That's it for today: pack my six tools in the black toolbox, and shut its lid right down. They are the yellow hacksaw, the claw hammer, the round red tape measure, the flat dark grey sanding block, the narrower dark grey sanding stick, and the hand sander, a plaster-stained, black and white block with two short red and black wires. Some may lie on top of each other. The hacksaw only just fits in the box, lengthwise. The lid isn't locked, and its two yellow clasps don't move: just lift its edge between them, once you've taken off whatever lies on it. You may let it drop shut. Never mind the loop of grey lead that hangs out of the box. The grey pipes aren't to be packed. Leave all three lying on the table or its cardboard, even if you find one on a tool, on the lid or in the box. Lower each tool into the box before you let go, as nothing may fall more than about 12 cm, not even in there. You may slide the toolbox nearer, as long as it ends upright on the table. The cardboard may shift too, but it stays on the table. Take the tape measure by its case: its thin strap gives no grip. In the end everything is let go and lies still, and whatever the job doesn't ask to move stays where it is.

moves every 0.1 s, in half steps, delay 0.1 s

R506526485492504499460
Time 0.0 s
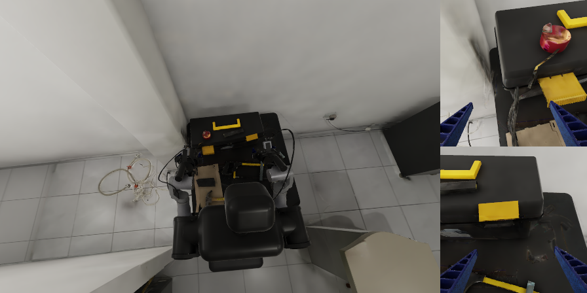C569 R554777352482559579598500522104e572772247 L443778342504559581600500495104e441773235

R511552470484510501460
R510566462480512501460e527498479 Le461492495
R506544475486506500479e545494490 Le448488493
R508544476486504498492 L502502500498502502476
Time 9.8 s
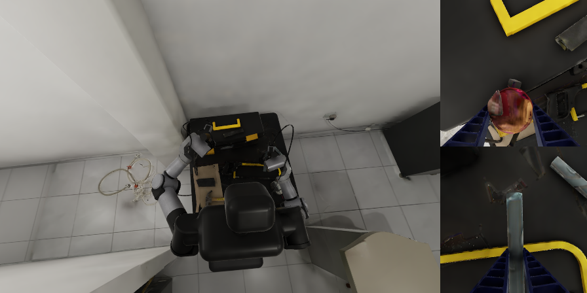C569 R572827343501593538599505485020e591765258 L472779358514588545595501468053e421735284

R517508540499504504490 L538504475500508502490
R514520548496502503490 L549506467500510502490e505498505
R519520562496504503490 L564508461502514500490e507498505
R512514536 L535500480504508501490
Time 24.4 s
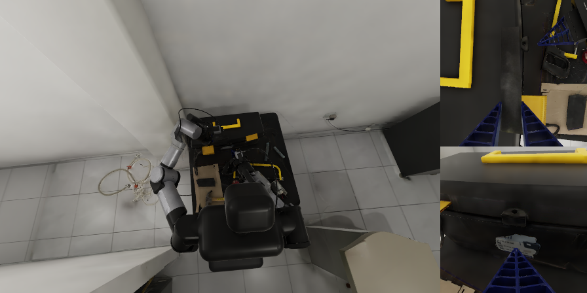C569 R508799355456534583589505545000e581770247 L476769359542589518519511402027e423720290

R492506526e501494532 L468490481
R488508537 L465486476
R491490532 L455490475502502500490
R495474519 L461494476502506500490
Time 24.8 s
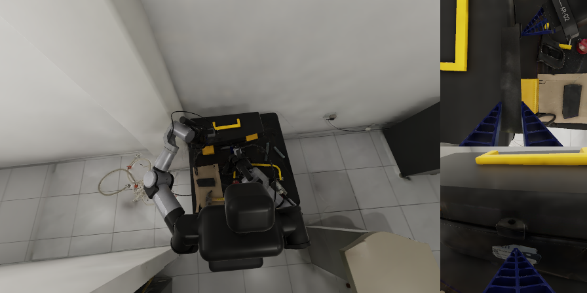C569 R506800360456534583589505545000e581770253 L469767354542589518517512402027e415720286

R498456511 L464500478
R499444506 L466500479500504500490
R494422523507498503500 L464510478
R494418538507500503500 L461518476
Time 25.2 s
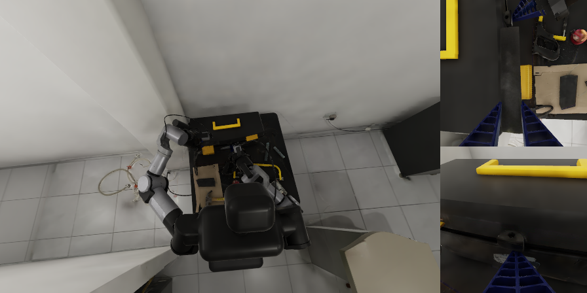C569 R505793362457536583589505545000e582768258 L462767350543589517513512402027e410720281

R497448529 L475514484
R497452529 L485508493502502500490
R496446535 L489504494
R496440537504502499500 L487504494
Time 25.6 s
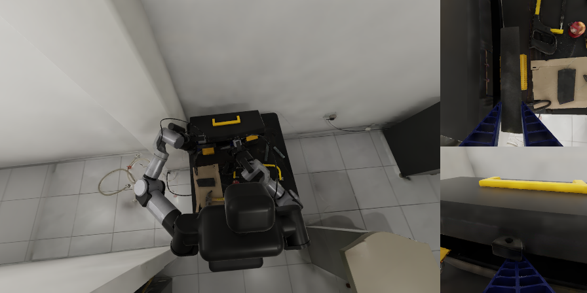C569 R505782368456535583589506545000e581766265 L457770346543589517512512402027e406722277

R496442535504504501500 L494500499
R495442539
R495438541504502501500
R498440545504504499500
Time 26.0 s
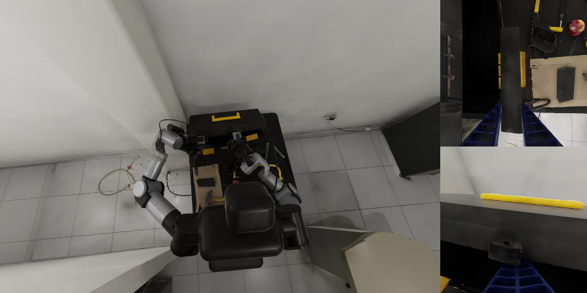C569 R503771375458533584590505543000e579762274 L456770346543589517512512402027e405722276

R496444547 Le496490499
R496444547 Le496490499
R495448552502504502500
R496452558504506499500
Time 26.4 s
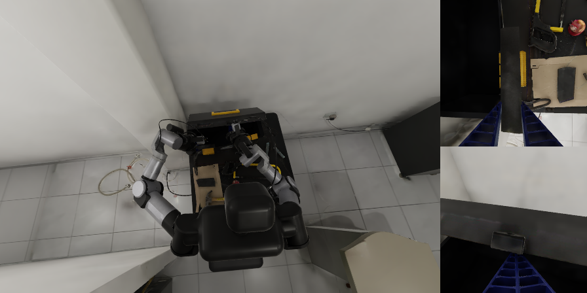C569 R502760384459533585591504542000e576756283 L456770346543589517513513402027e404721276

R495454556
R496460560502504502500
R495462566
R495472552
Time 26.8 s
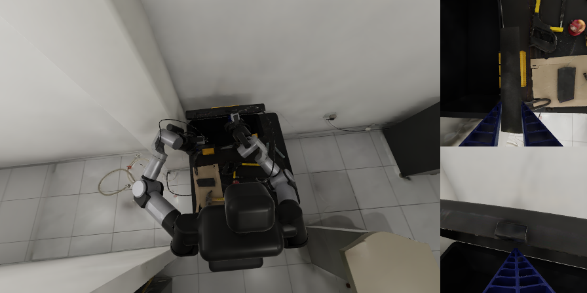C569 R501752396461531587592504539000e571749292 L456770346543589517512513402027e404721276

R495476554502504500500
R494482562
R493482568e476448535
R496484570500504500500
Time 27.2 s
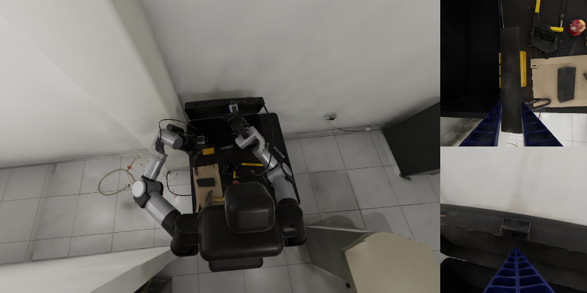C569 R499747408462530588592504538000e565742298 L456770346543589517512513402027e404721276

R501492540
R501500508
R508522474495494493500
R514538451492488487500
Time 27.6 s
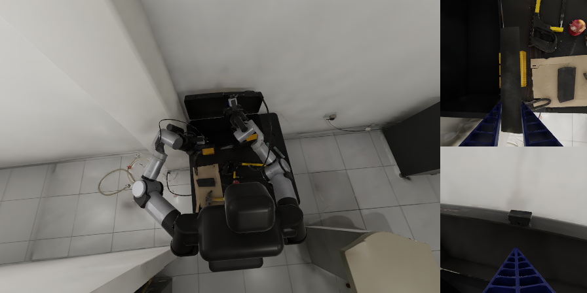C569 R499746413463531588592503538000e563736301 L456770346543589517512513402027e404721276

R519544444491486485500
R510528464494490491500
R510526466494490489540
R514536451491486483540
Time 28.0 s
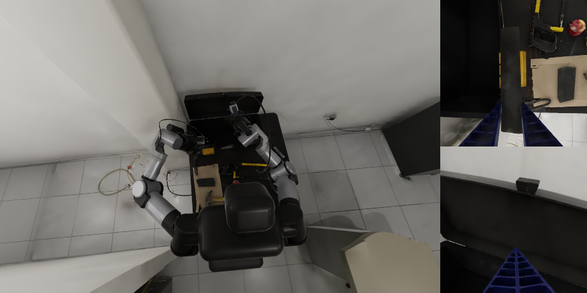C569 R501753404459539582589497546005e571740299 L456770346543589517512513402027e404721276

R517544444489486482534
R514542443489486484515
R514542443489484484500
R516544442489484482500
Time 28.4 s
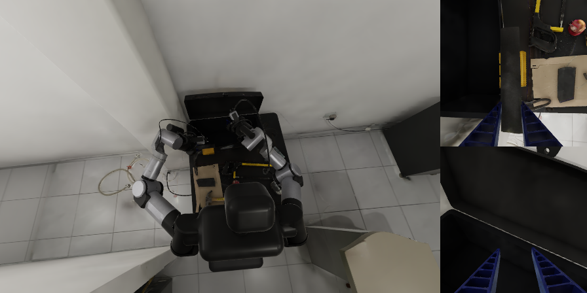C569 R504761393456550574582490556044e578740297 L456770346543589517512513402027e404721276

R517542444489486482500
R514542443489486482500
R514542443489484482500
R514542443489484482500
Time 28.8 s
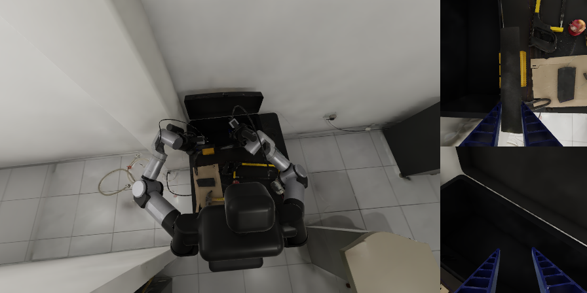C569 R507770381455562564574485566044e584740296 L456770346543589517512513402027e404721276

R517544444489486482500
R516544442489486482500
R516544442489484482500
R517544444489484482500
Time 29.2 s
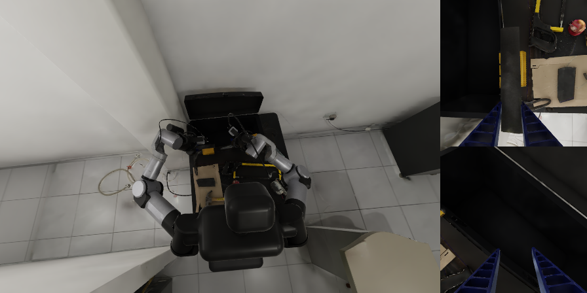C569 R510779369458573554563482575044e588740294 L456770346543589517512513402027e404721276

R517544446489486484500
R519546446489484484500
R521550448489482482500
R522550454489484482500
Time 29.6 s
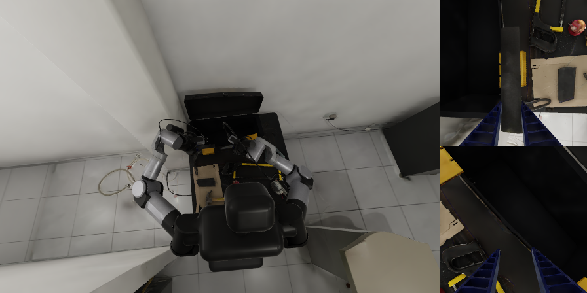C569 R513788357461582542551481584044e590740293 L456770346543589517512513402027e404721276

R523552459487486484500
R526558463487484484500
R529558467487484484500
R531562470487484484500
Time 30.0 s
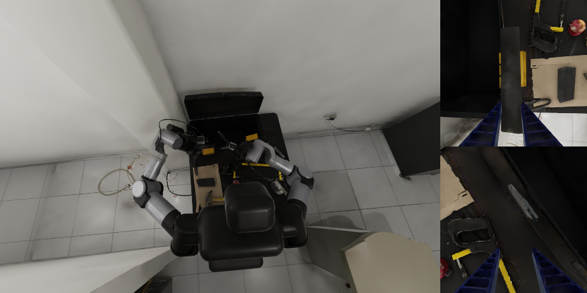C569 R517799349467589530537483591044e591740292 L456770346543589517512513402027e404721276

R534564476487484486500e495514493
R535566478487484486500e492516491
R520540486490492492500
R520540488490492492500
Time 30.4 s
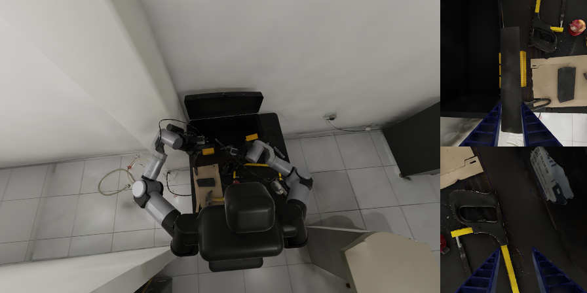C569 R523811344473594519524488596044e590742291 L456770346543589517512513402027e404721276

R524552488490486490500
R528556487490488490500
R523544492492490491500
R519536495493492493500
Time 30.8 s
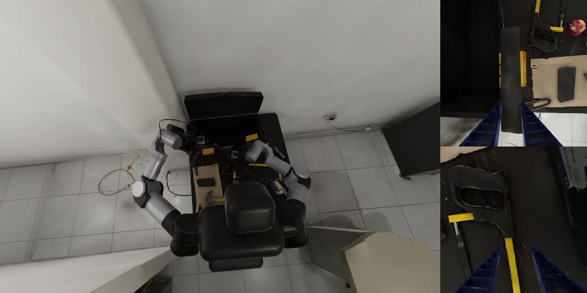C569 R528820341478597510514493599044e588743291 L456770346543589517512513402027e404721276

R515528495495494495500
R511522496495496495500
R510518496497496496500
R508516497497496496500
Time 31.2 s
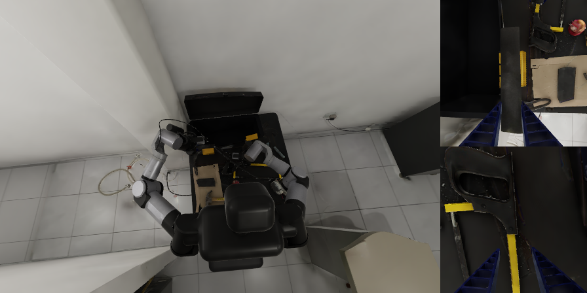C569 R530826340481598506509496600044e586744292 L456770346543589517512513402027e404721276

R508514497
R506512499498498498500
R508512499498498498500
R508512499497498496500 Le496490499
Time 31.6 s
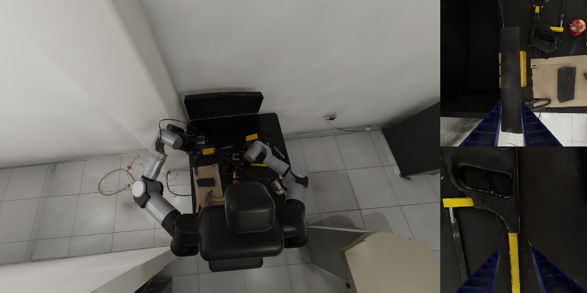C569 R532828340482598504506498600044e585744292 L456770346543589517512513402027e404721276

R504508499 Le496490499
R502504500
hold
hold
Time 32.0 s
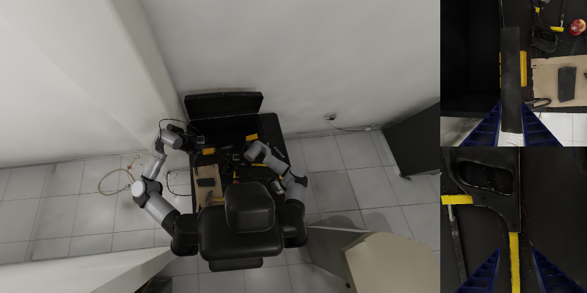C569 R532829339483599503505498600044e585745292 L456770346543589517512513402027e404720276

hold
R502506500
R502510500
R502512498
R502514498
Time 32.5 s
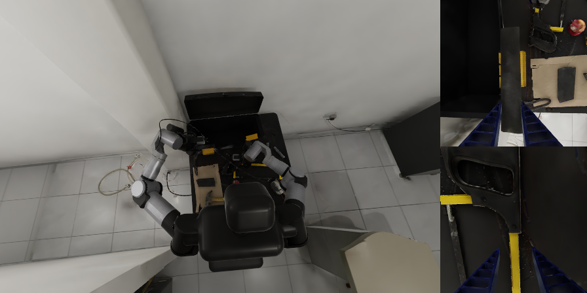C569 R532831339483599502505498600044e584745292 L456770346543589517512513402027e404720276

R502514498
R502512498
R502512500
R500514500
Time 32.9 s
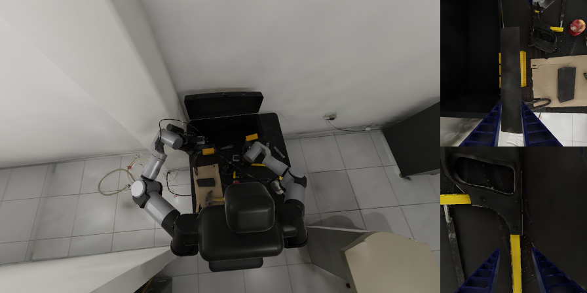C569 R532833339483599502505498600044e584746291 L456770346543589517512513402027e404719276

R502514498500502500500
R502510498
R502510500
R498512500
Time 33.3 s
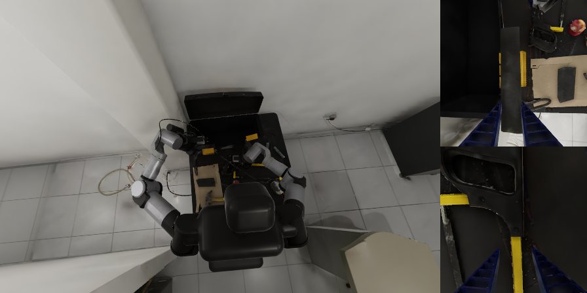C569 R532835339483599503506498600044e583747291 L456770346543589517512513402027e404719276

R500514500
R500514500
R500512500
R498512500
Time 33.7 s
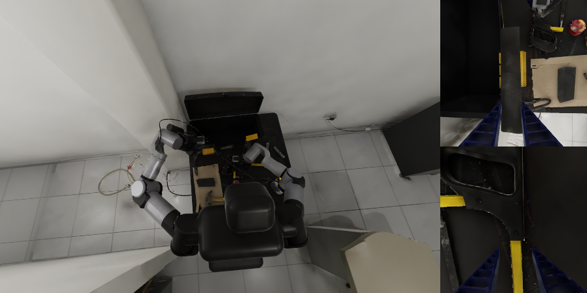C569 R532838339483599503506498600044e582747291 L456770346543589517512513402027e404719276

R500512500
R500512500
R500514500
R500514500
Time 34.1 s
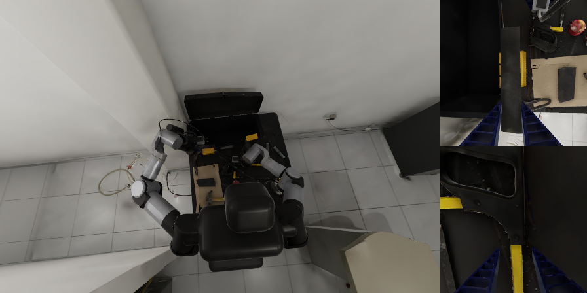C569 R532840339483599503506498600044e581748291 L456770346543589517512513402027e404719276

R502512500
R500506500500502500460
R500502500500502500460
R500500500500500500470
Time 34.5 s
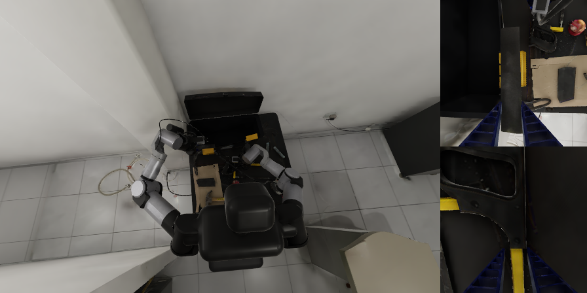C569 R531841339483599503506498600023e580749290 L456770346543589517512513402027e404719276

R502502500500500498485
R502502500500500500485
R500500500500500500485
R500500500
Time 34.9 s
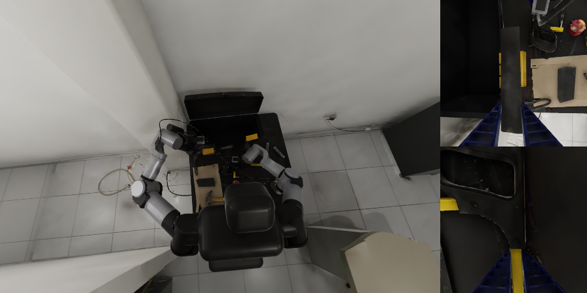C569 R531841339483599503506499600016e580748291 L456770346543589517512513402027e404719276

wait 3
R501474504 L501512528506500509490
R499446508 L504522556514500520490
R494428515 L511526563516502522490
R499424508 L509526563516502520490
R510426498 L505528566516500520490
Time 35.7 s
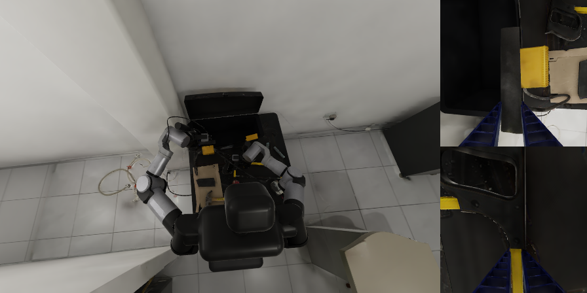C569 R532832339484599502507499600016e583745292 L456774357531591526510524403027e410720281

R513426496 L505528564516500522490
R516430489502502502490 L505530562516502522490
R526434483 L505532562516504522490
R527444479 L501530555514504520490
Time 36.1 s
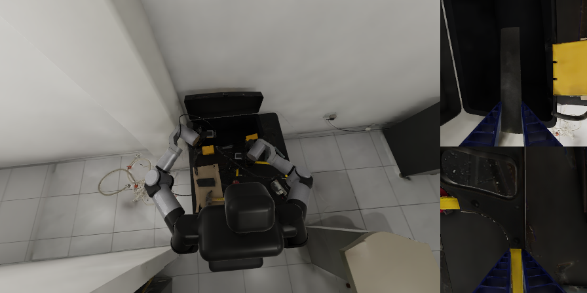C569 R537818337484599503508499600016e591741292 L457780371517591537504537407027e418721287

R527448477502502502490 L501534551514506520490
R530444473e545484480 L497540555516510524490
R527454477 L499536543512508520490e531496517
R524462476504502501490 L494542534509504517490e529496513
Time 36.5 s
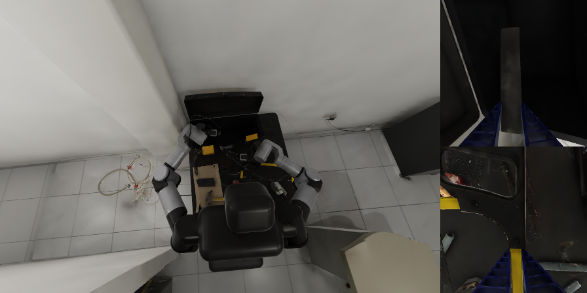C569 R543808331484599503509498600016e601737288 L457787382506588546493547412027e426723291

R531462468504504501490 L486552537512504520490
R536460463504502501490 L487566533510506521490
R521470478 L493546519506504513490
R517478479504500501490 L487550508502498510490
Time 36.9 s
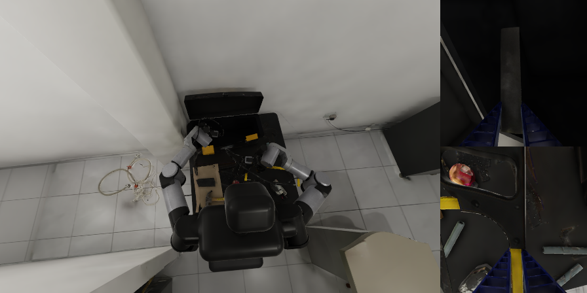C569 R550801325484599506512496599016e609733283 L456797390496584553483552416027e434725293

R520476476e535468480 L485562509502494510490e542516507
R527476471504500499490e539462477 L485576505502494510490e556522505
R515482483 L485546507501496508490
R510488486504500501490 L488532502
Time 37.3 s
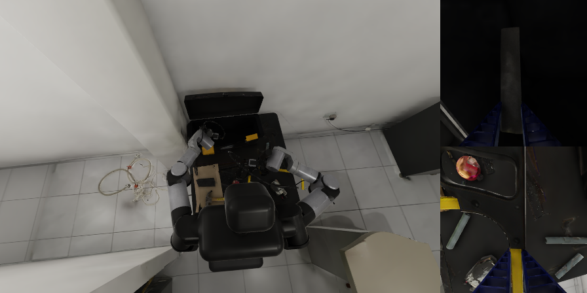C569 R555798320484598508513494599016e616728279 L453808392490583555482553417027e442729294

R510486488 L490528502
R512486488 L492532501
R508488490 L492532499
R505490493 L492518499500498502518
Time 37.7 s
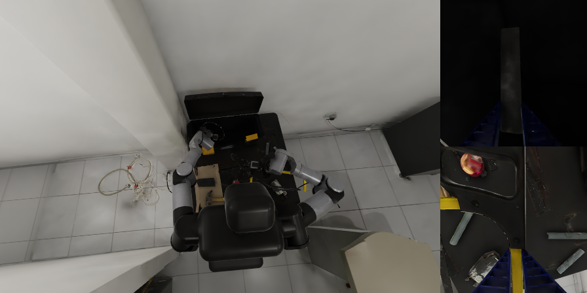C569 R557796317484598509513493599016e619726276 L452814393489583555482553417027e447731294

R503492495502500500490 L494508499500498502518
R500494500 L502504498500500500515
R500496502
R500496502 L502500498e499490504
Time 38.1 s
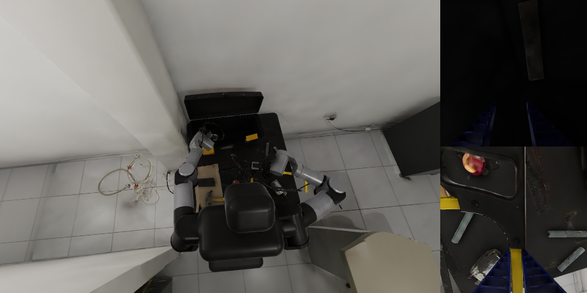C569 R558795316484598510513493599016e620725275 L451815393488582555483553417043e449732294

R500496502 L501498496e499486506
R498496502 L512464500496500501500
L528444495491498495500
L538430499490498492500
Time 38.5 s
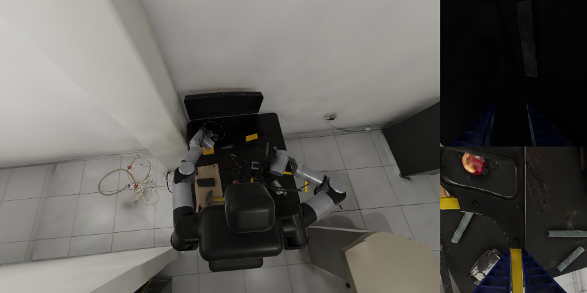C569 R558795316484598510513492599016e620725275 L453812391488584552484550415043e448729295

L524456500495498495500
L528458495495496493500
L534452484488494490500
L545436488490494488500
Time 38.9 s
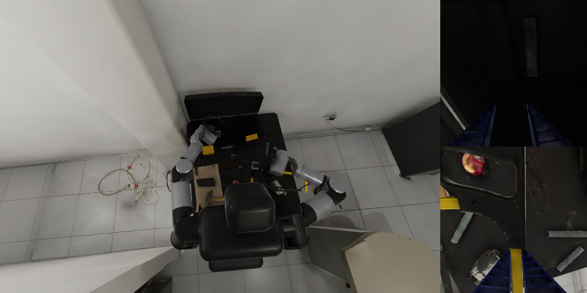C569 R558795317484598510513492599016e620725275 L458802390491588546490546412043e447722297

L529458493495496493500
L534468484492494487516
L546466470484490480516
L549462475487492482509
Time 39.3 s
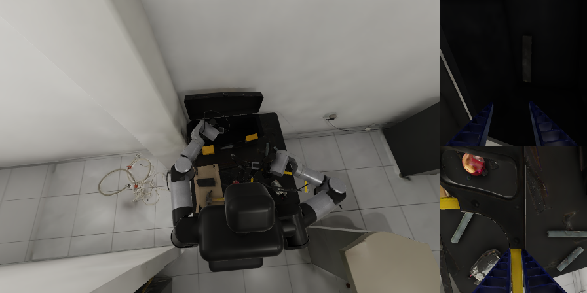C569 R558795317484598510513492599016e620725275 L466794386497592539498539408054e448717298

L547472468485492482500
L551482455481490483500
L551482457483490483500
L550490451484494489500
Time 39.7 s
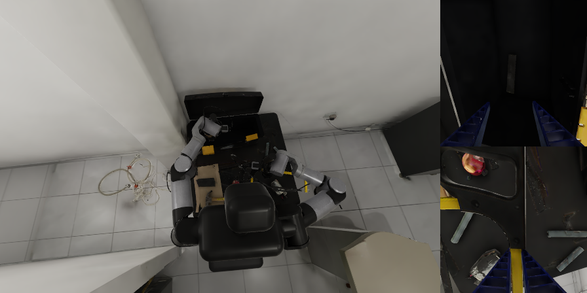C569 R558795317484598510513492599016e620724275 L476788378507596528509527404058e449714299

L540500448483498495500
L537502453485500496500
L530502462489500498500
L518500477494500499500
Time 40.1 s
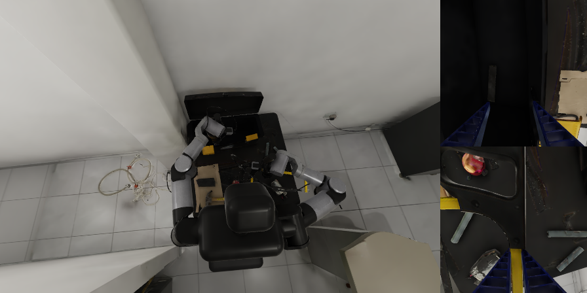C569 R558795317484598510513492599016e620724275 L483788369510598518513516402058e450713299

L515502479494500499500
L514504477494500499500
L517504479494502499500
L511504482494502499500
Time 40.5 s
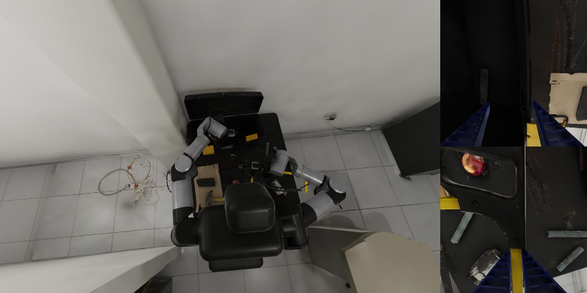C569 R558795317484598510513492599016e620724275 L486789365511598514513512402058e450713299

L508504486
L506502489496500501500
L506502487
L508502488496500501500
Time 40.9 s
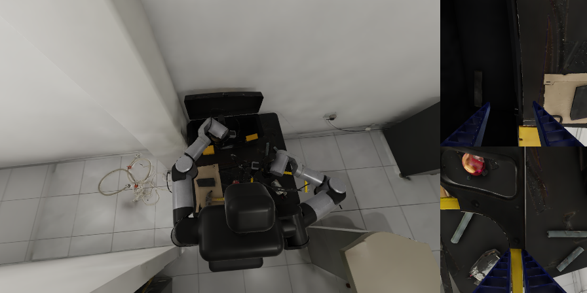C569 R558795317484598510513492599016e620724275 L488789362511599510512509401058e451714299

L508502488
L505502493
L501500496
hold
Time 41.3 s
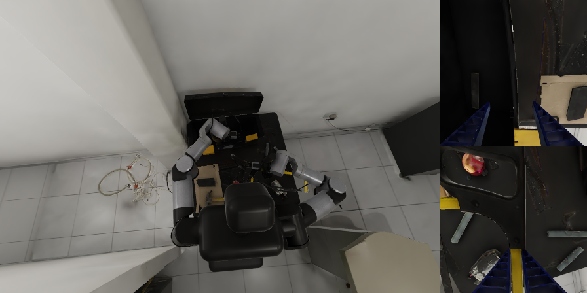C569 R558795317484598510513492599016e620724275 L489789361511599509512508401058e451714299

hold
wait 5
L502514500
L504528499
L506536499
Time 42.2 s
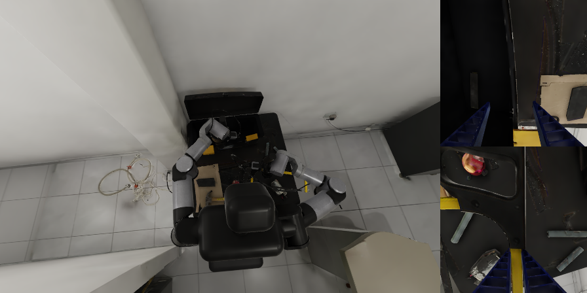C569 R558795317484598510513492599016e620724275 L489791360511599509512508401058e451714299

L506536499
L504522499
L502520500
L505520503
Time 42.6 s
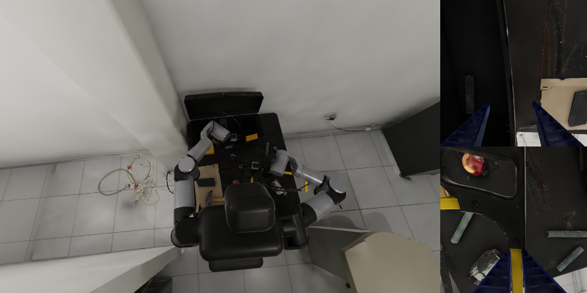C569 R558795317484598510513492599016e620724275 L490797360511599509512507401058e453717298

L504522499
L502512502
L502512502
L504512501
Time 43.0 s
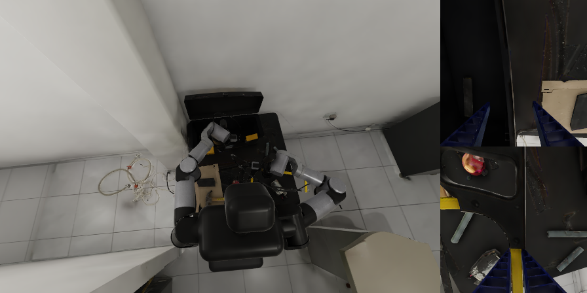C569 R558795317484598510513492599016e620724275 L490800360511599509512507401058e454719298

L504514499
L502512502
L504512501
L502510502
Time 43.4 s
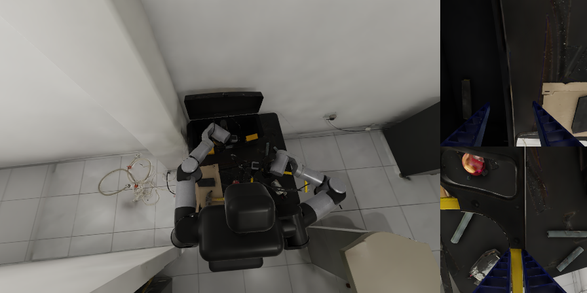C569 R558795317484598510513492599016e620724275 L491803360511599509512507401058e456720298

L502506500500500498460
L502502500500500498460
L502500502500500500460
L502500502500500500474
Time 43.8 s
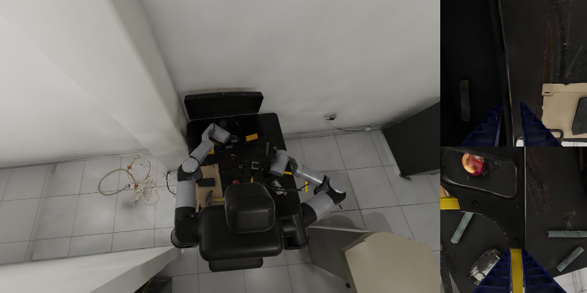C569 R558795317484598510513492599016e620724275 L491804360511599509513507401020e456721298

L504498499500502500488
L504500497500502500490
L504500497500502500490
L504500497498500498490
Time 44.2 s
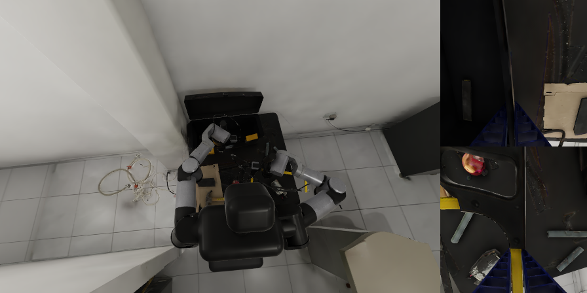C569 R558795317484598510513492599016e620724275 L490804361511599509512508401011e456721298

L504500497
L504500497
hold
hold
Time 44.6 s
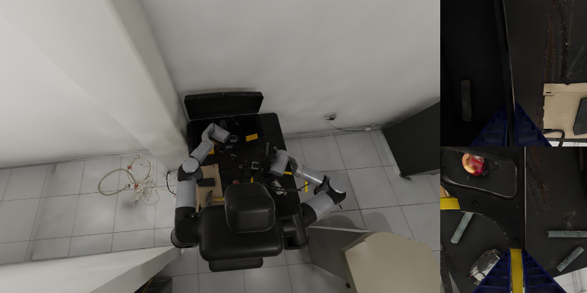C569 R558795317484598510513492599016e620724275 L490804361511599509513507401011e456721298

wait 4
L501498492
L500496486
L498494478
L498494474
L495496470
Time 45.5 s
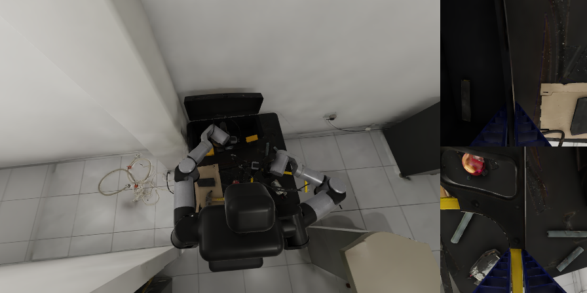C569 R558795317484598510513492599016e620724275 L490804358511599509513507401011e451721297

L494496466
L494496465
L494496465
L494496465
